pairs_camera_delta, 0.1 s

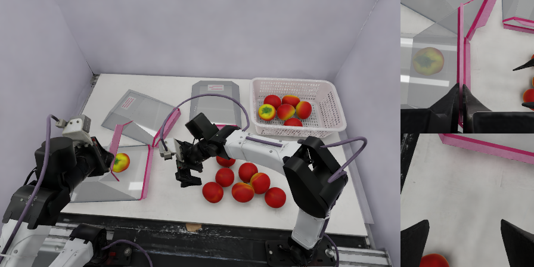R -66 128 811, -72 50 48, -21 -82 54, 88. L -260 62 703, 16 -42 89, 96 -15 -24, 3. Camera 838, -3 -57 -82

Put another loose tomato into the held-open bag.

R: position x=+43 y=+14 z=-16 rotation rx=+0.5 ry=-0.6 rz=-8.2 grip=-1 | L: grip=-3
